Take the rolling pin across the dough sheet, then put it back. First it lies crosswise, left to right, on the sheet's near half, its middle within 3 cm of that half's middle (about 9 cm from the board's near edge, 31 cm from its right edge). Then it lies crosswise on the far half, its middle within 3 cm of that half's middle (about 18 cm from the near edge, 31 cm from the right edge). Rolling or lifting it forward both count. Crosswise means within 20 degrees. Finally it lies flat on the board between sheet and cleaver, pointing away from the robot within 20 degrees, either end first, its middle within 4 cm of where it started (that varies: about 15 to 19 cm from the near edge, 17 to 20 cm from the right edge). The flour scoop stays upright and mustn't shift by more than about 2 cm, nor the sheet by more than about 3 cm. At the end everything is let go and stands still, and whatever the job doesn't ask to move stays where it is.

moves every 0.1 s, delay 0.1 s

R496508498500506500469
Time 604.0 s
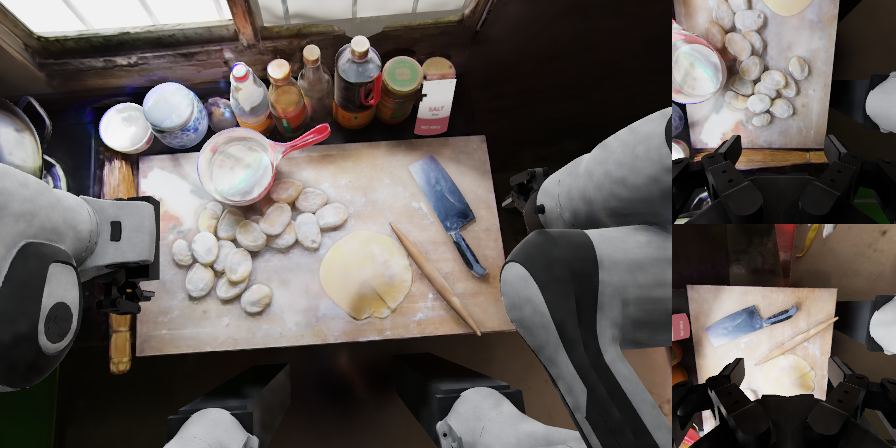C577 R565651279500600501511501401085e576566160 L431651268503600499511499401085e441566151

R493516495500513500469
R487529491500520500471
R483541487499524500486
R487536489499519500500
R488539488499518500500
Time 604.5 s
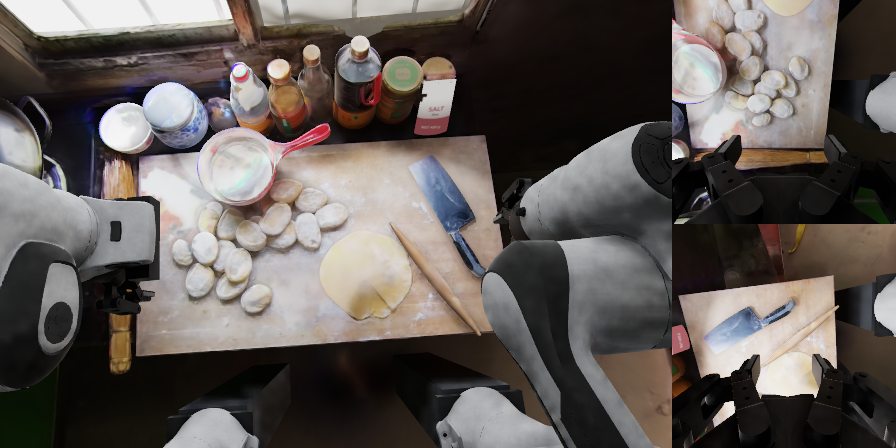C577 R562657277500600501495501400054e575566160 L431651268503600499511499401085e441566151

R488541489500519500500
R488539491500518500500
R487544490499519500500
R487548490498520500500
R488546491498519501500
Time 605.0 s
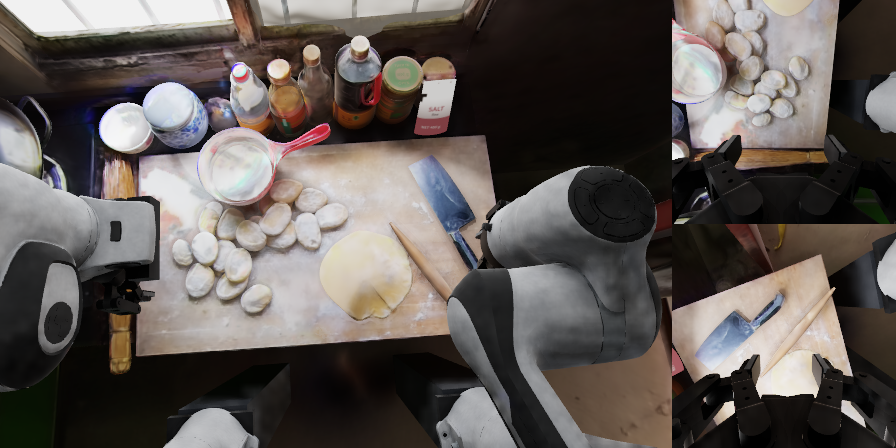C577 R557669273501600502474502404054e572566161 L431651268503600499511499401085e441566151

R489549492498520500500
R490551492498521500500
R492545493498519500500
R493547493498520500500
R494545494498521501500
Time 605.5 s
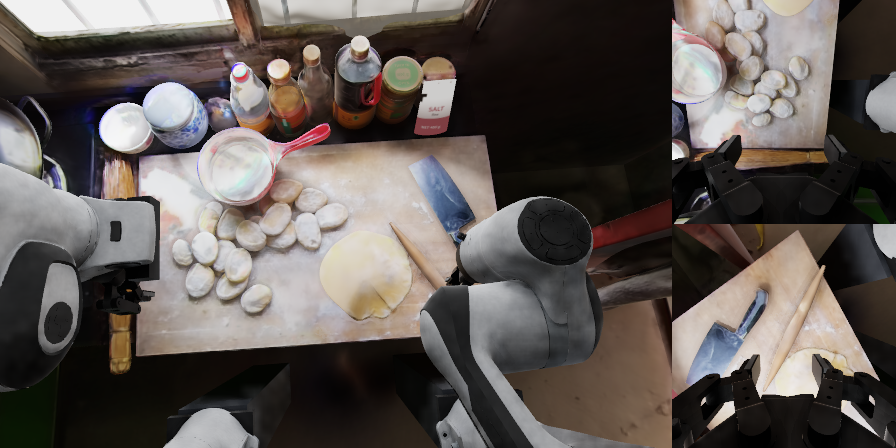C577 R553685271501600502452502412054e570563169 L431651268503600499511499401085e441566151

R495541495498519501500
R496537495497518501500
R497532496497517501500
R497528497498516500500
R497525497498514500500
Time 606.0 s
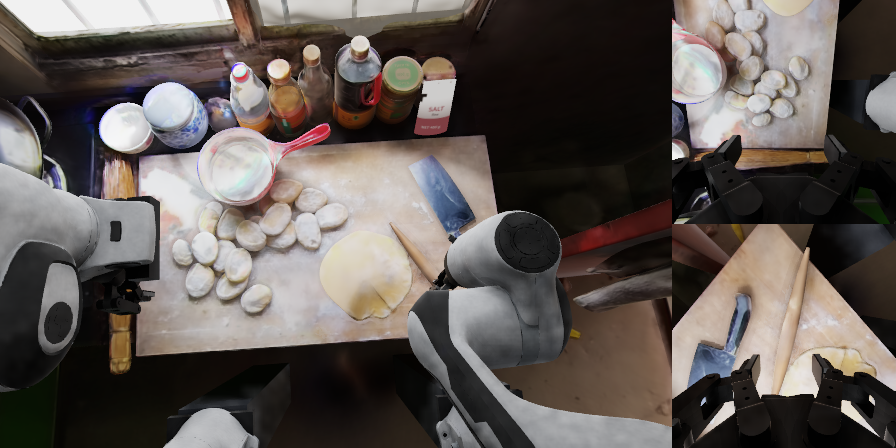C577 R552696270501600501434501425054e567560180 L431651268503600499511499401085e441566151

R498520497498511500500
R498518496498509501500
R499517497498509501500
R499516497499509501500
R499517497499510500500
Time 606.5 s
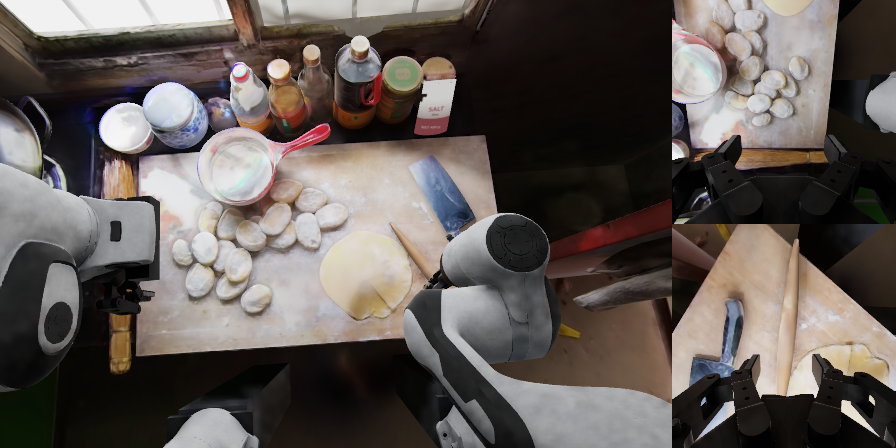C577 R552701270501600501426501432054e566558187 L431651268503600499511499401085e441566151

R498516496499508500500
R498513496498506500500
R499511496498504500500
R499508496498503500500
R499507497
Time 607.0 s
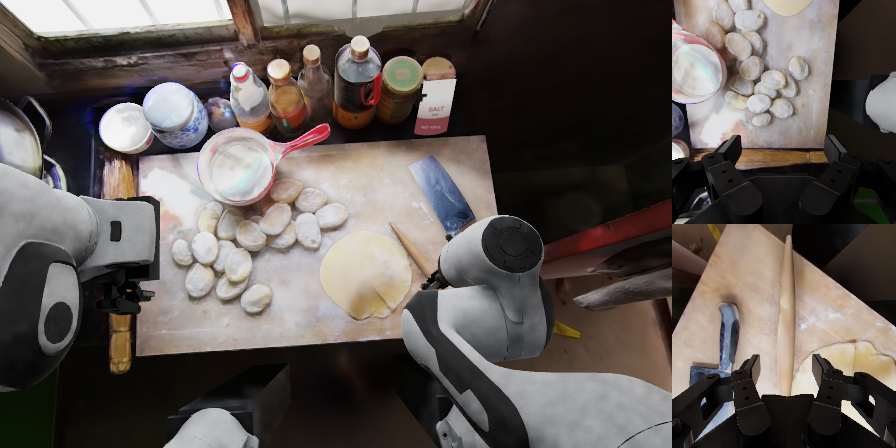C577 R552704270501600500422501437054e565558191 L431651268503600499511499401085e441566151

R499506498
R499506498
R499506498
R499505499
R499503500
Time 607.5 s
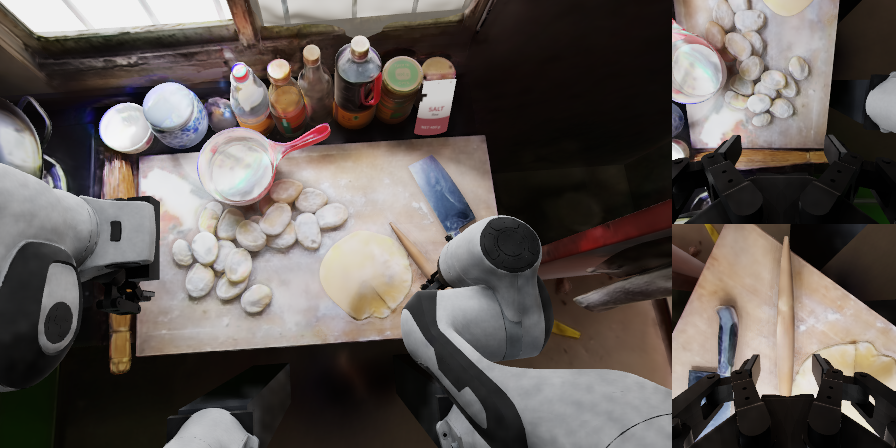C577 R552705269501600499421501438054e565558192 L431651268503600499511499401085e441566151

hold
hold
R499498502
R499498501
R499498501
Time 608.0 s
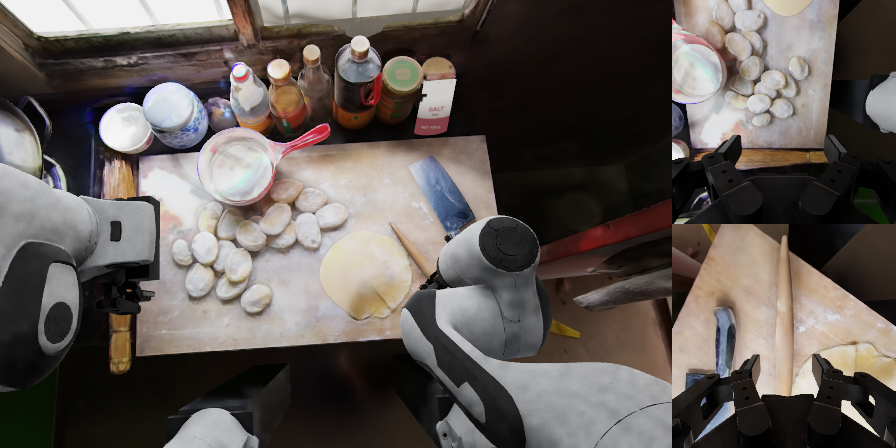C577 R551706269501600499421500439054e565558194 L431651268503600499511499401085e441566151

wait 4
R500507499
R500514499
R500523500
R500529500
R501528499
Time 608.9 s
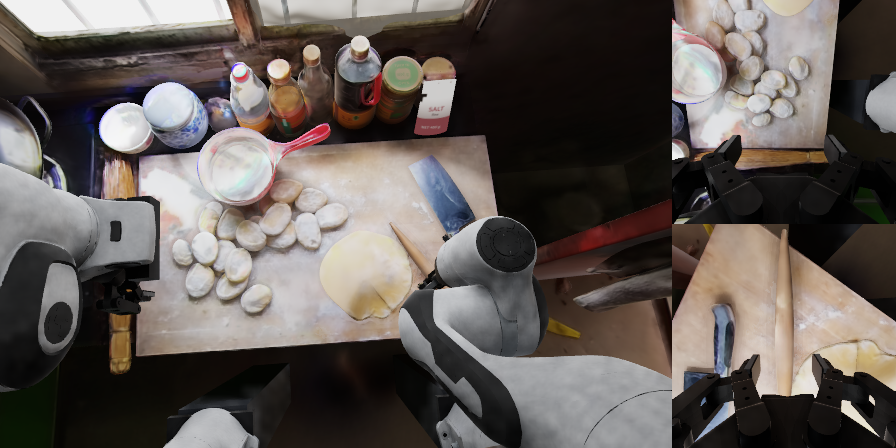C577 R551707270501600500421500439054e564558197 L431651268503600499511499401085e441566151

R501526499
R501522500
R500518501
R500514502
R500512502
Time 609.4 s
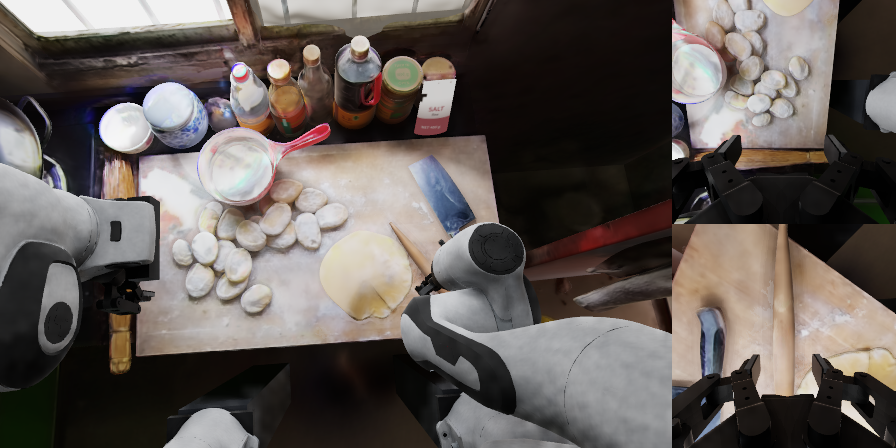C577 R551715269501600499420500439054e565559209 L431651268503600499511499401085e441566151

R500512502
R499509502
R499509502
R499508501
R499507502
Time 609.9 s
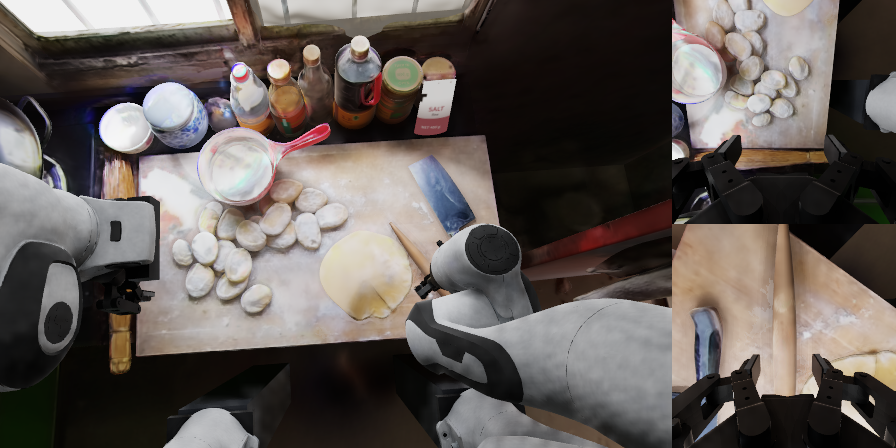C577 R551718269501600499420500439054e566560215 L431651268503600499511499401085e441566151

R499507501
R500506501
R500505501
R501504502
R501503502
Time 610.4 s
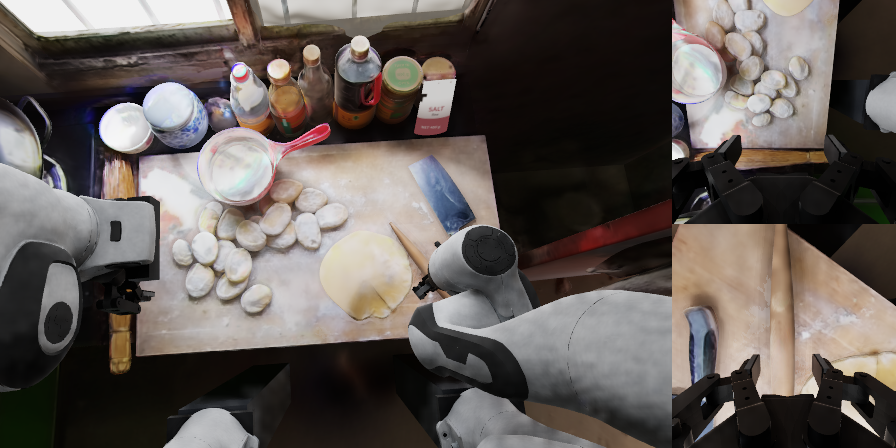C577 R551719269501600498421500439054e567560217 L431651268503600499511499401085e441566151

R502503502
R502503502
R502503501
R501502501
hold
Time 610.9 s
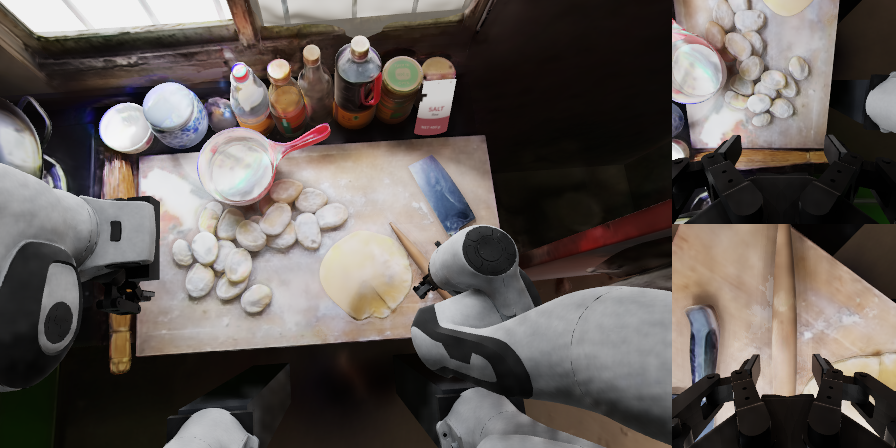C577 R551720269501600499421500439054e568560218 L431651268503600499511499401085e441566151

hold
hold
hold
R501499499501500500460
R501499499501500500460
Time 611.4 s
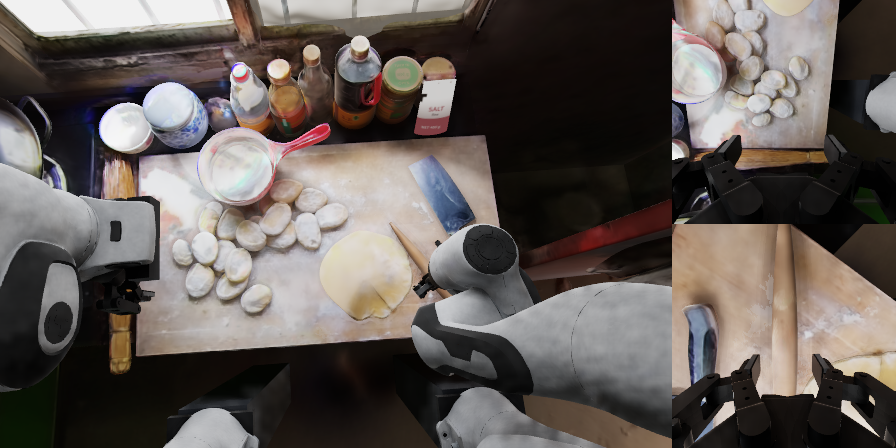C577 R551720270501600499421500439053e568561219 L431651268503600499511499401085e441566151

R501499499501500500460
R501499498500500500463
R501499498500500500474
R501499498500500500474
R499494497500498500474
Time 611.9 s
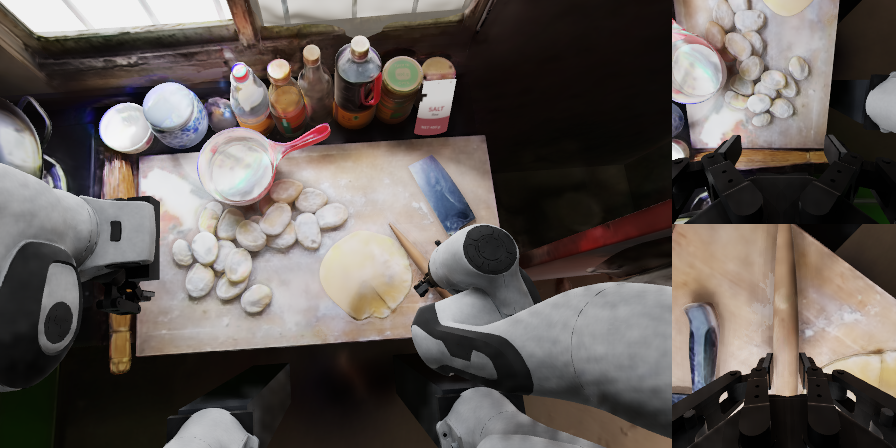C577 R551720270501600499421500439026e568561219 L431651268503600499511499401085e441566151

R498489497
R490482494500490500490
R483476492501484499490
R474472490501478498490
R469471488502474498490
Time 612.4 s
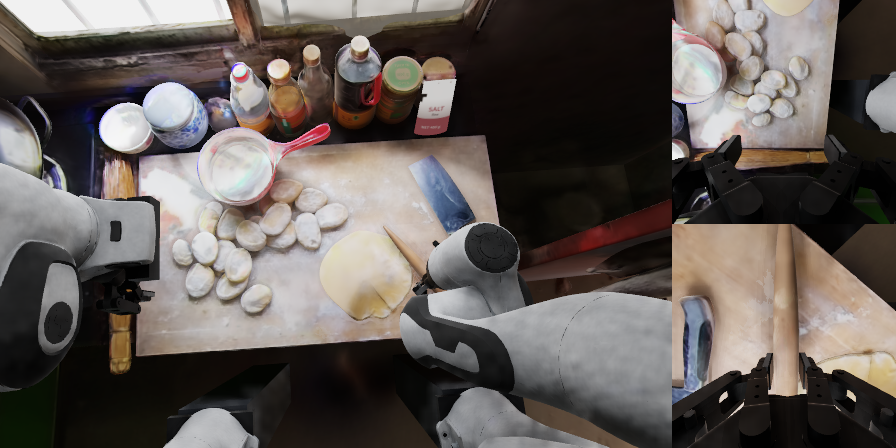C577 R548718269499600498426498433026e566560216 L431651268503600499511499401085e441566151

R466475487502472498490
R466480486502472498490
R466486486501472499490
R467490486500472499490
R466495486500471499490
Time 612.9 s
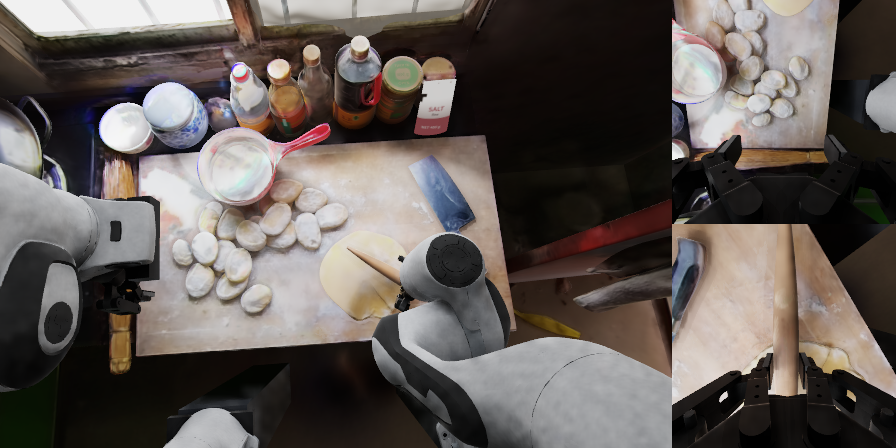C577 R536713265501600500452500412026e562559205 L431651268503600499511499401085e441566151

R465499487500471500490
R463503488500471500490
R464507490499472500490
R470508493499478500490
R473511494498482501490
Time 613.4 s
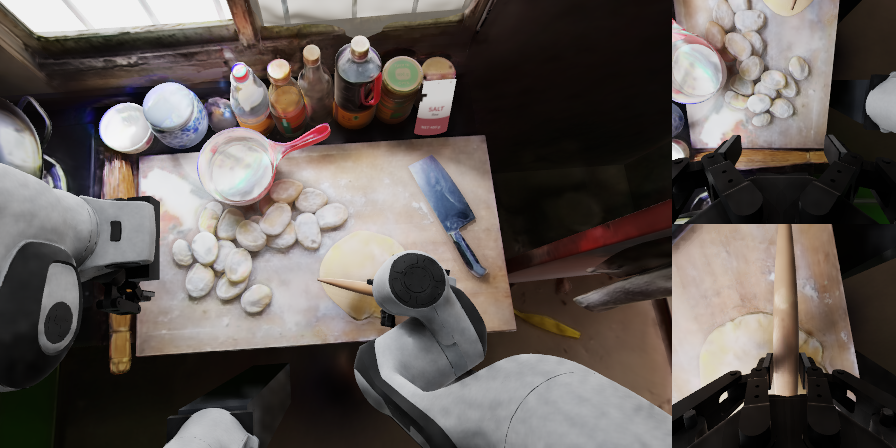C577 R525713261502600501484501401026e561559205 L431651268503600499511499401085e441566151

R475511495498484501490
R477511496499486501490
R480509497499488501490
R483508497499492501490
R485507498499494501490
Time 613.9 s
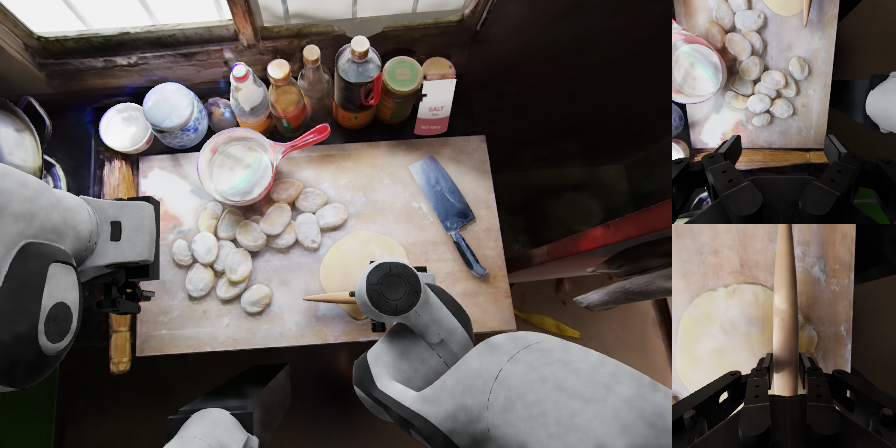C577 R519716258501600501503501400026e559560212 L431651268503600499511499401085e441566151

R486507499499495500490
R489507501499497500490
R492507502
R494506503
R495506503
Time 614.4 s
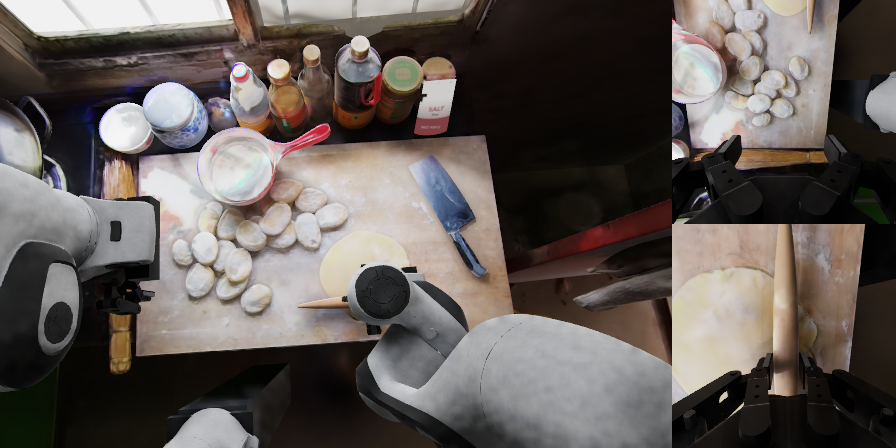C577 R516718257502600501509500400026e559561216 L431651268503600499511499401085e441566151

R495504502
R495503502
R495502501
R494501502
R494501502500500500518
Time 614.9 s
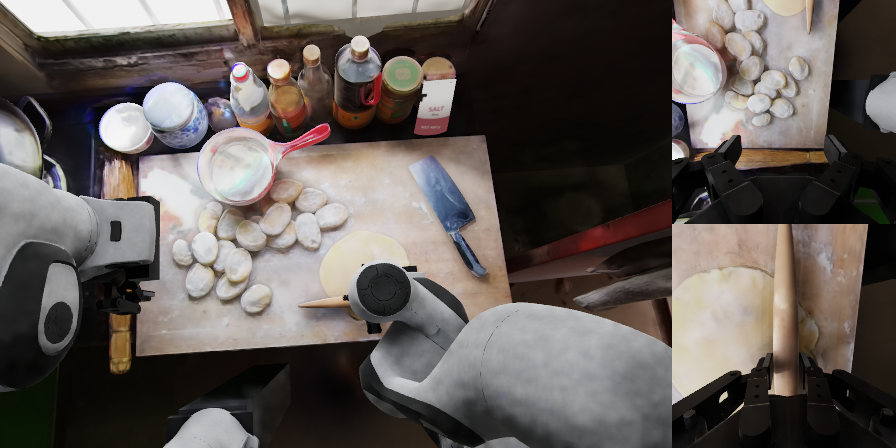C577 R516719258501600500509500400026e559562219 L431651268503600499511499401085e441566151

R494500502500500500518
R495501501500500500518
R496501500500500500511
hold
hold
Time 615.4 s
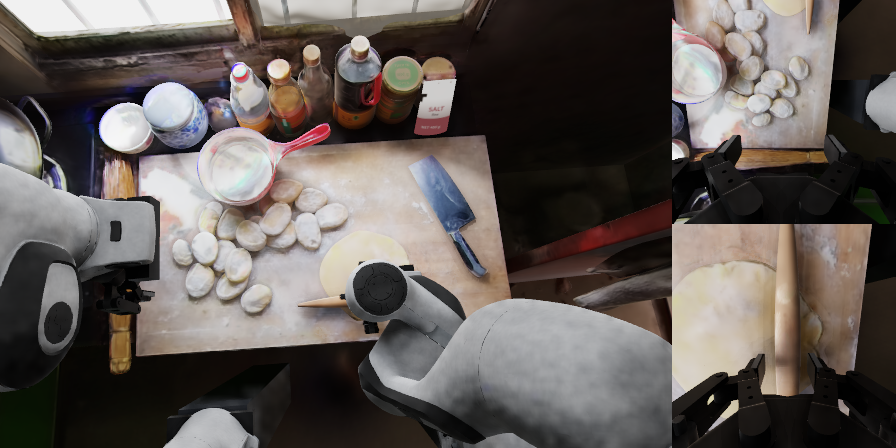C577 R515719258501600500509500400044e559562220 L431651268503600499511499401085e441566151

hold
hold
hold
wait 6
R501499500500500500460
R501499500500500500460
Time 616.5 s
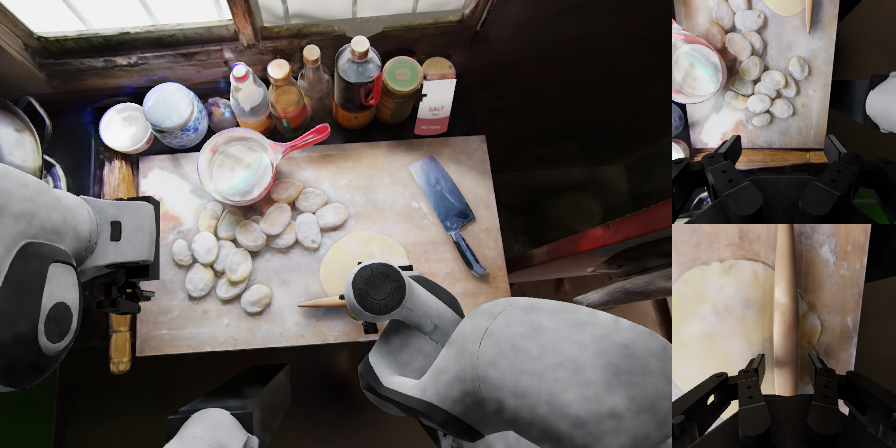C577 R515720258501600500509500400043e559562220 L431651268503600499511499401085e441566151

R501499500500500500460
R501499500500500500473
R501498500500500500474
R501498500500500500474
R501493502500500500474
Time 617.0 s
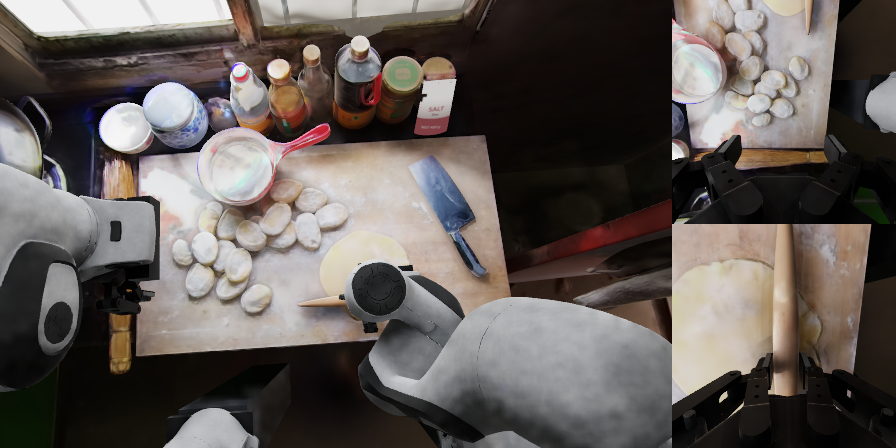C577 R515720258501600500509500400026e559562220 L431651268503600499511499401085e441566151

R501488505
R500484516
R500480528
R499483540
R498488544
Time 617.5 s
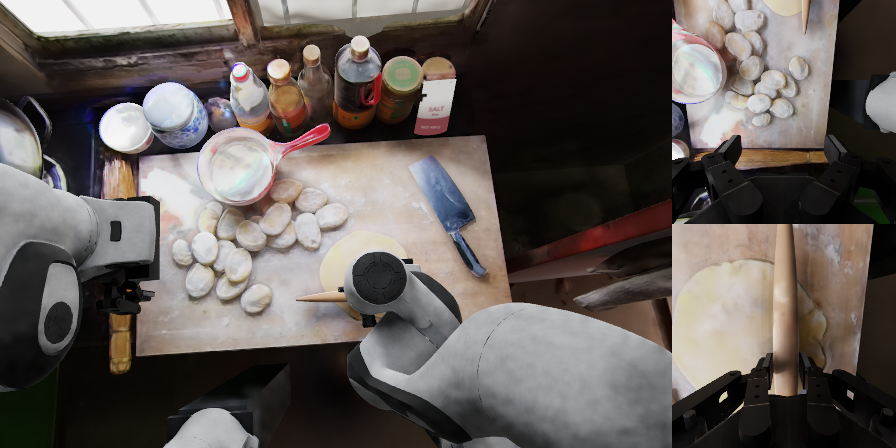C577 R514717262500600499508499400026e559561218 L431651268503600499511499401085e441566151

R499493537
R499501532
R499508527
R498512523
R497513520
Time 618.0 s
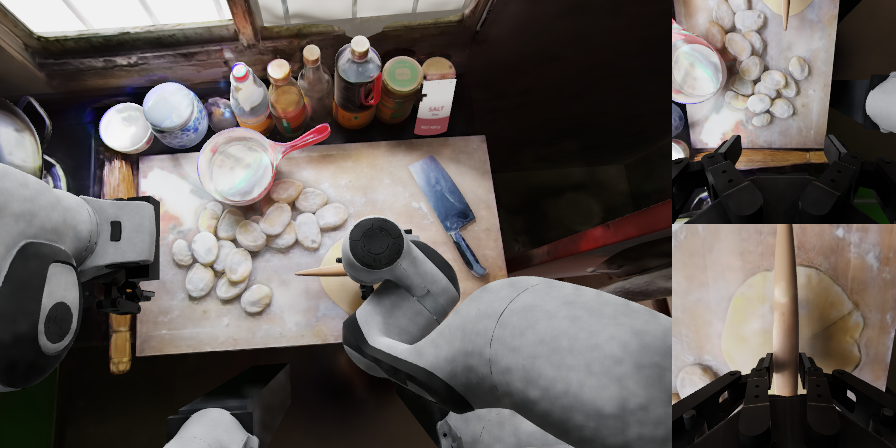C577 R514713274501600502508502400026e560562220 L431651268503600499511499401085e441566151

R496511514
R496510512
R497509510
R497508511
R498508510
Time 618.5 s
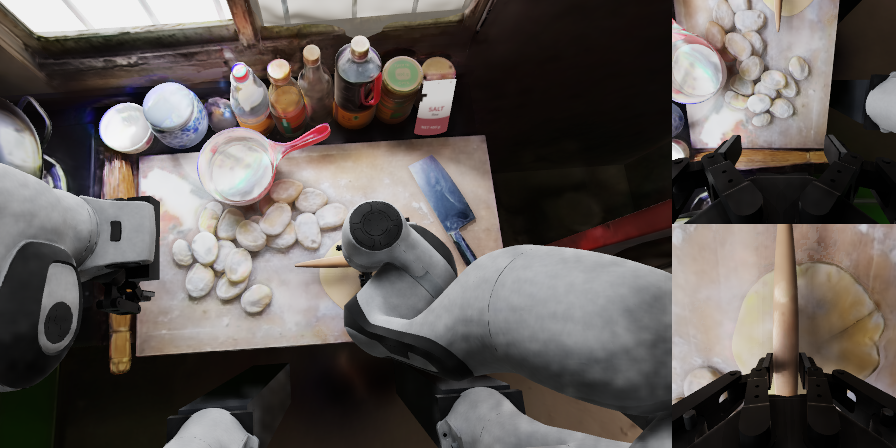C577 R513716279500600500509500400026e561564227 L431651268503600499511499401085e441566151

R497508507
R497509505
R497509503
R497508502
R497507502
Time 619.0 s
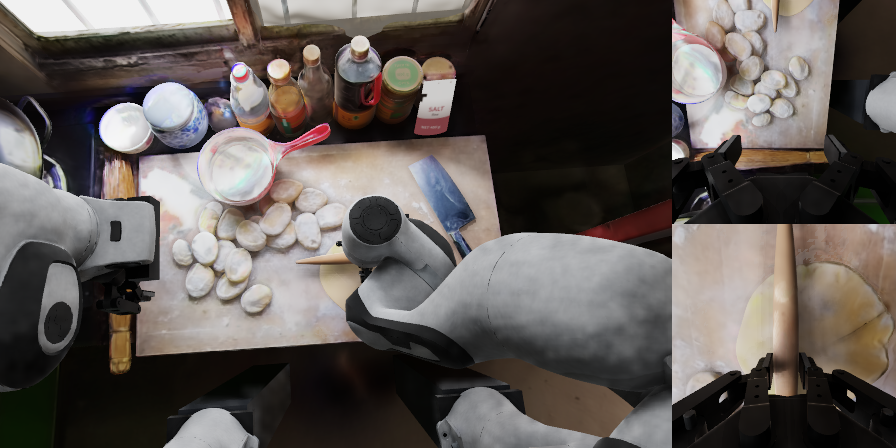C577 R513718280501600500509500400026e561565230 L431651268503600499511499401085e441566151

R497505502
R496504503
R496504503
R496504503501500500518
R497504502500500500518
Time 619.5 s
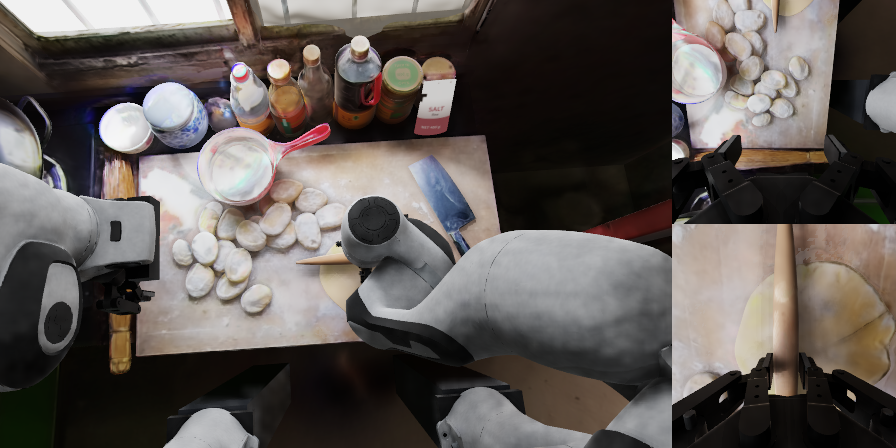C577 R513719280501600500509500400026e561566231 L431651268503600499511499401085e441566151

R497503501500500501518
R498502501500500501511
hold
hold
hold
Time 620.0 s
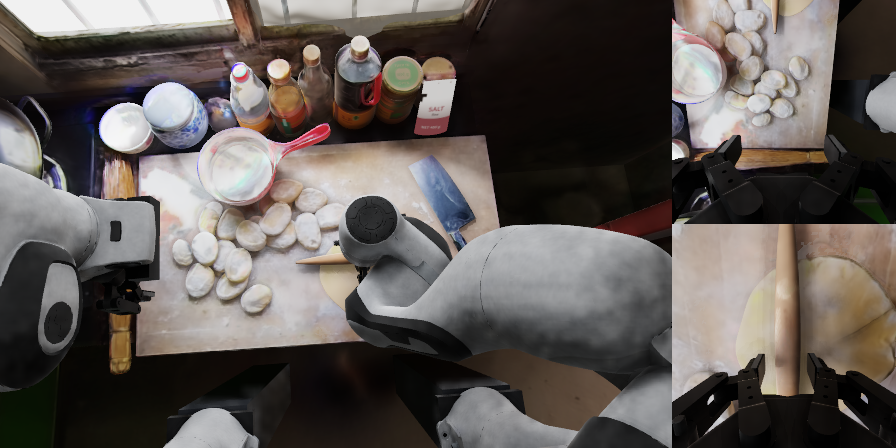C577 R512720281501600500509500400044e560567232 L431651268503600499511499401085e441566151

hold
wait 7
R501499499500500500460
R501499499500500500460
R501499499500500500460
R501499499500500500473
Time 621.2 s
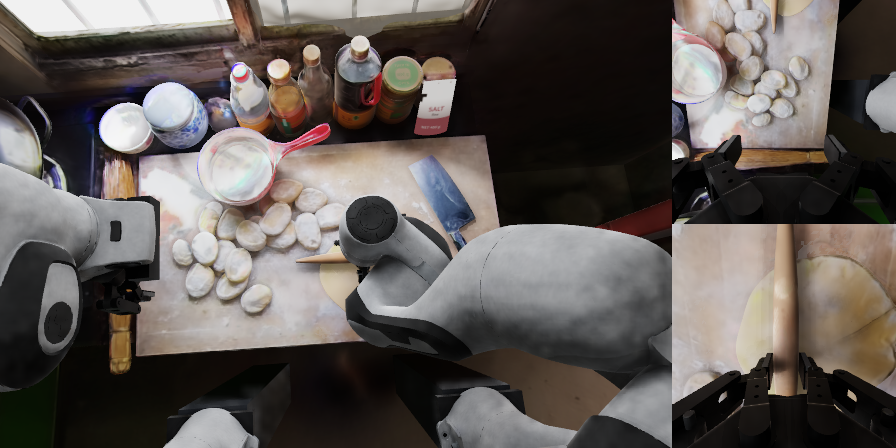C577 R512720281501600500509500400027e560567232 L431651268503600499511499401085e441566151

R501498499500500500474
R501498499500500500474
R502493499500501500474
R503488499500502500490
R508482498500508500490
R514476497500513499490
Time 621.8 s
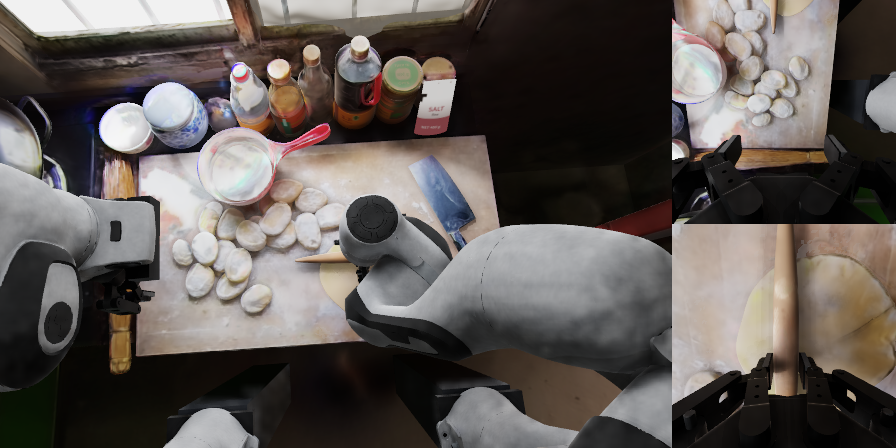C577 R512719281500600500507500400026e560566232 L431651268503600499511499401085e441566151

R522474496500519498490
R527474494501522498490
R529478493501525498490
R529483491501527498490
R528488491500528498490
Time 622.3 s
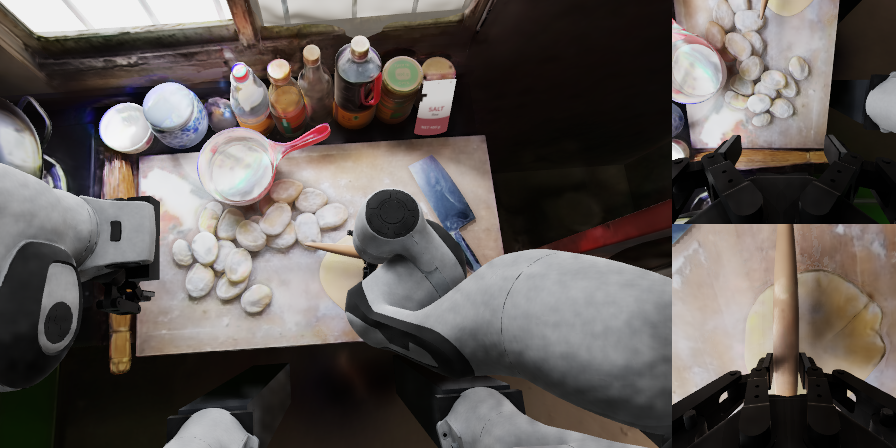C577 R518713281499600500482500402026e562563223 L431651268503600499511499401085e441566151

R527491491500528498490
R526493492499528499490
R526494493499528499490
R527495494500528499490
R527495495500528499490
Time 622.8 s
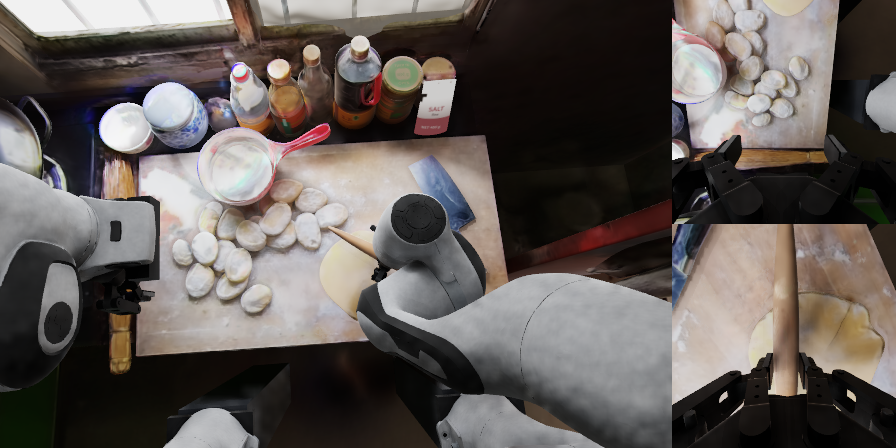C577 R526712279500600499450499413026e563561217 L431651268503600499511499401085e441566151

R527495495500528499490
R526494495501528500490
R526494495501529500490
R526494495501529500490
R526497495501528499490
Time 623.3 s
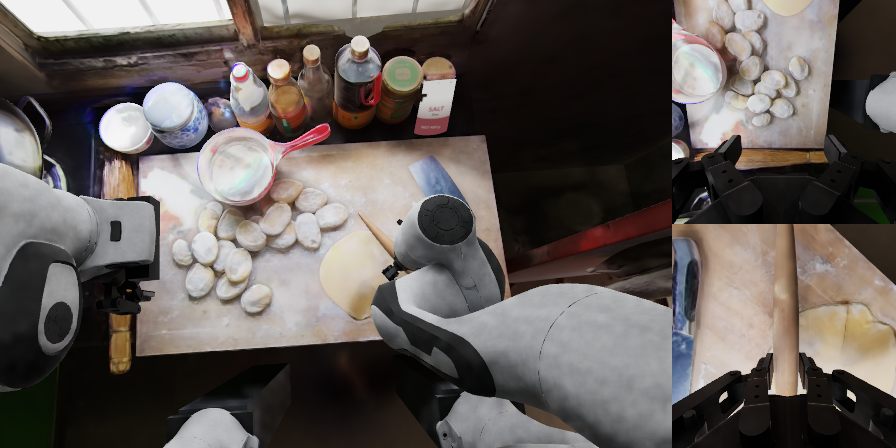C577 R535712277500600498424499435026e564560214 L431651268503600499511499401085e441566151

R526500495501528500490
R525505495501528500490
R524508496501527500490
R518506497501521500490
R515507498501518500490
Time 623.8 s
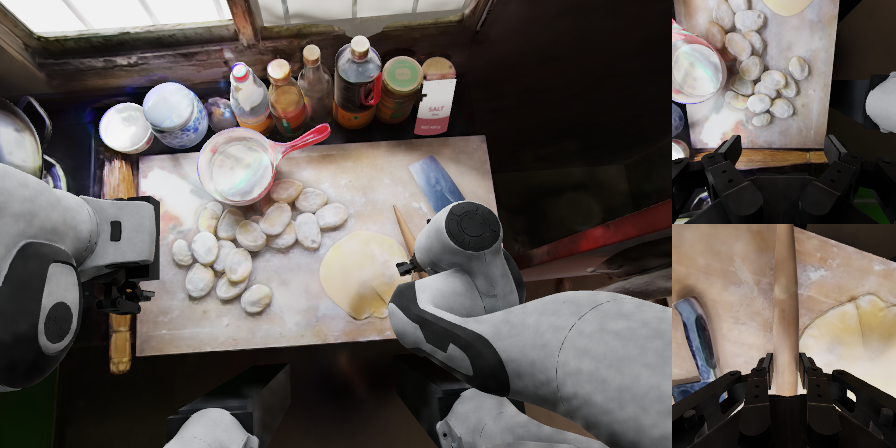C577 R544714275501600498406500465026e565559213 L431651268503600499511499401085e441566151

R512508498501515500490
R511510499500514500490
R509509499500510500490
R507510499499508501490
R505511500499507501490
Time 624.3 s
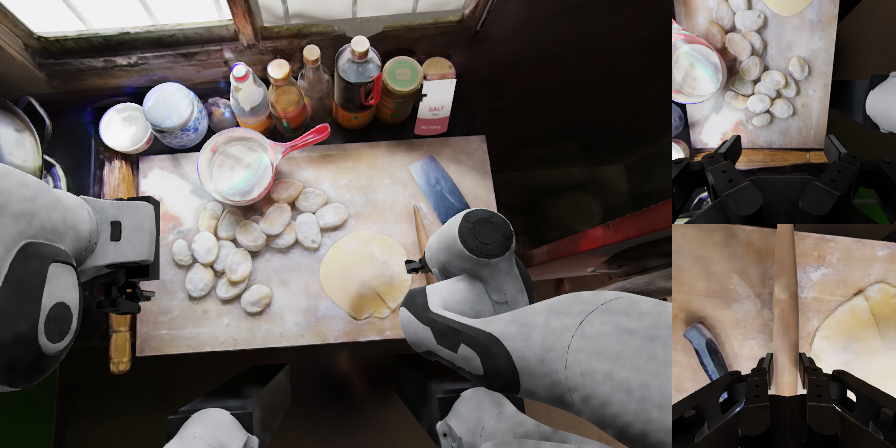C577 R548715275501600500402501482026e566560215 L431651268503600499511499401085e441566151

R504510500499506501490
R503510500500504501490
R502510500
R501509500
R501509500
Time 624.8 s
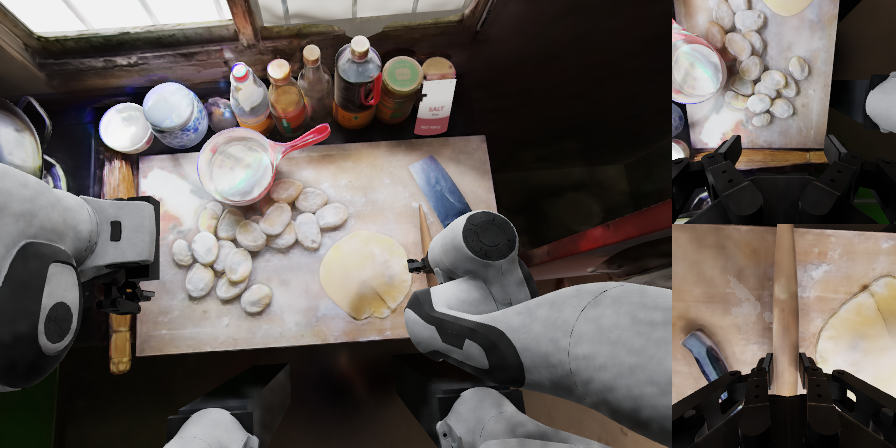C577 R550717274500600500401500487026e567560218 L431651268503600499511499401085e441566151

R500507501
R500506501
R500505501
R500504502
R500504502
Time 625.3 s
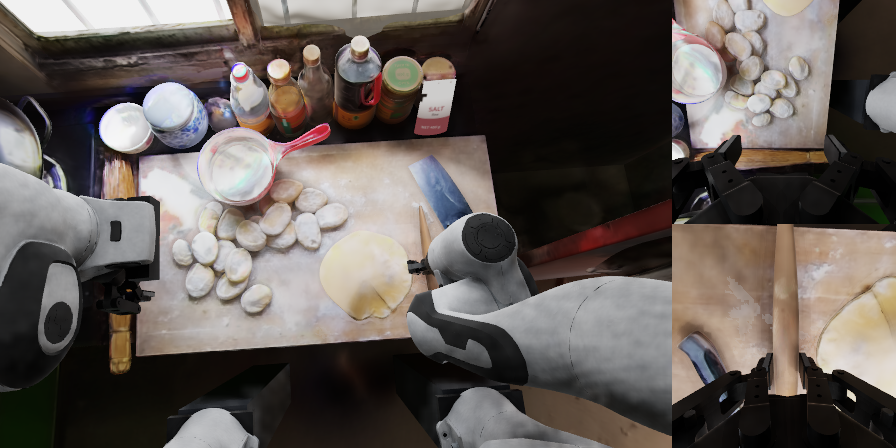C577 R550719274500600500401500487026e568561219 L431651268503600499511499401085e441566151

R500504502
R500503502
R499503502
R499501502
R498500503
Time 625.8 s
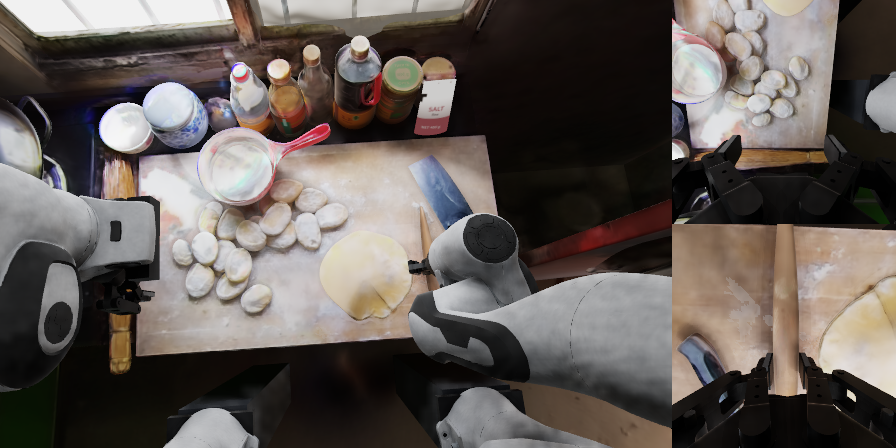C577 R550720274500600500401500487026e568561221 L431651268503600499511499401085e441566151

R499499503
R499499502
hold
hold
R500500499499500499528
